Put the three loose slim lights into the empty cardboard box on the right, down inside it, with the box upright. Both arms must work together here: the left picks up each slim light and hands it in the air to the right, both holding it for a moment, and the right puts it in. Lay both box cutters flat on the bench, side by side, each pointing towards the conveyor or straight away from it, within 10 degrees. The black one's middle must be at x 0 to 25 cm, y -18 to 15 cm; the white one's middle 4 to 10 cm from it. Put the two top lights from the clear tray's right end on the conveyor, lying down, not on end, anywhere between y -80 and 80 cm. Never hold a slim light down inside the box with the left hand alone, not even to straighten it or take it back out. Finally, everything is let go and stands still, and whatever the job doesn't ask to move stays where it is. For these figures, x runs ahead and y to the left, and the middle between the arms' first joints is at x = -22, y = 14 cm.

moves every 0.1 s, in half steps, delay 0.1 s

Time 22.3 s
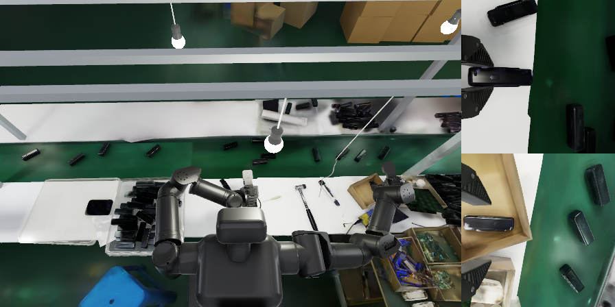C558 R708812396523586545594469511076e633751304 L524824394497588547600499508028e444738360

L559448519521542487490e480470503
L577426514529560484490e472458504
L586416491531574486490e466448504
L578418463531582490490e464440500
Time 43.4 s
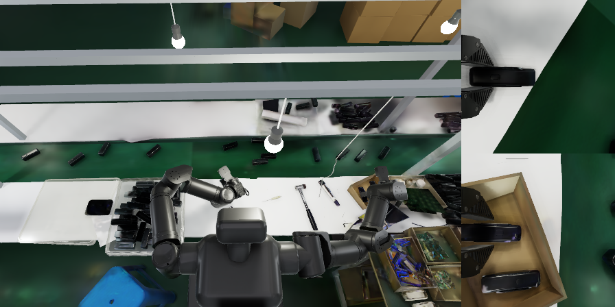C558 R690827387498596529600500507036e630753309 L496833397482594529584499555028e437737359

R498492500 L500492502500500500488
R498484502 L500484502500500500488
R502474502 L500480502
R502470500 L498480502
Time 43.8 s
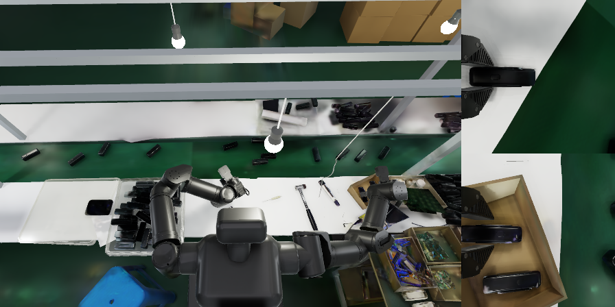C558 R689824387498596529600500507036e631753308 L497831397482594529584500555028e436736359

R502468500 L498480502
R502472500 L498482502
R502472500500500498540 L500480502
R500470500500500498540 L498476502
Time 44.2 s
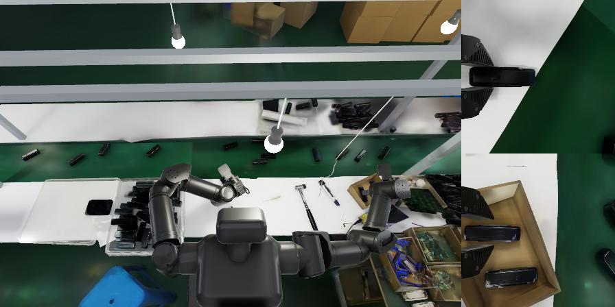C558 R689819387498596529600500507045e632751308 L496828397482594528584500555028e436734359

R500472500500500500531 L500476504
R502484500500500500513 L498486502
R502494500 L498494500
L498498500
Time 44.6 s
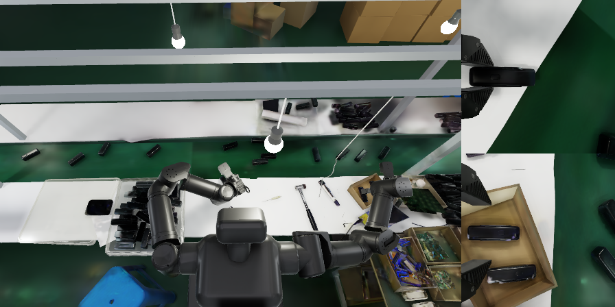C558 R690816387498596529600500506076e633749307 L497825397482594528584499555028e435732359

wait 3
L506494508504504498490e498498500
L531482522512518495490e496492500
L564464536522538491490e496482500
L592444539529554486490e494474500
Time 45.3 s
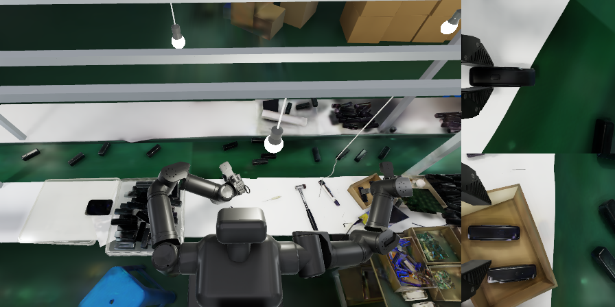C558 R690815387498596529600500507076e633749307 L504821402490592538590492542028e434730359

L614428528535568486490e490468501
L628420505537578488490e492464500
L631420472538586492490e492460498
L621426441538592496490e490456497
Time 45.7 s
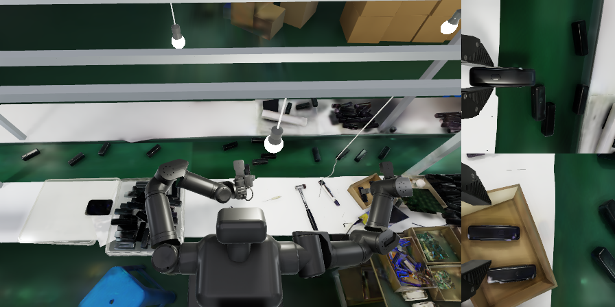C558 R690815387498596529600500507076e633749307 L531804403528577557596479483028e433723359

L599444412534594504490e488456497
L570466396531590512490e490456495
L540488392529584516490e490458495
L510508399525574521490e490462493
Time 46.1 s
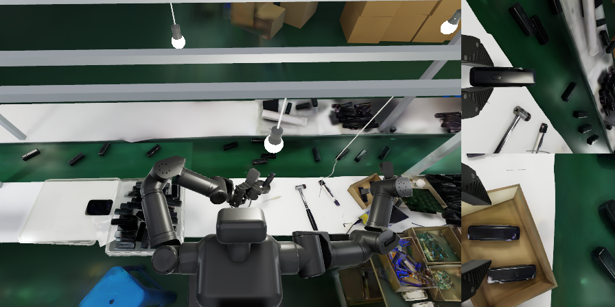C558 R690815387498596529600500507076e633749307 L548796382559567544563495423028e431715358

L485522415521562523490e492466492
L474522437517550523490e492472492
L472522458513534519490e494480494
L483512479509520510490e498488496
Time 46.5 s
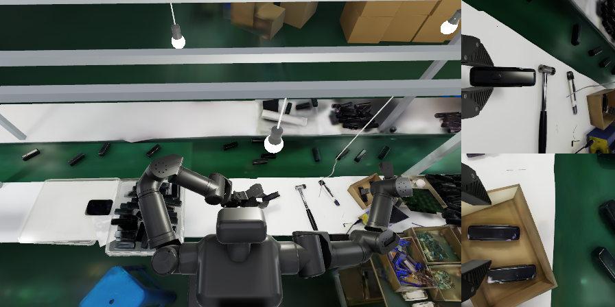C558 R690815387498596529600500507076e633749307 L545800368562572530530514406028e429709357

L491506490502508504490e498494498
L496502500
hold
hold
